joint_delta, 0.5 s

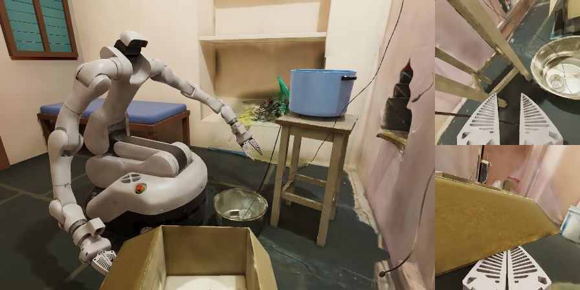R joints -85 -20 9 -46 18 54 2, 273 -548 215, 91 -29 -29, -21 -94 27, 0. L joints 55 71 19 -109 -19 25 -17, 573 321 355, 67 -24 -70, -70 -52 -49, 50. Camera 790 -981 899, -32 88 -34, 94 34 0

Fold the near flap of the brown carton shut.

R469473537456518494477500 L489483562552657374467501
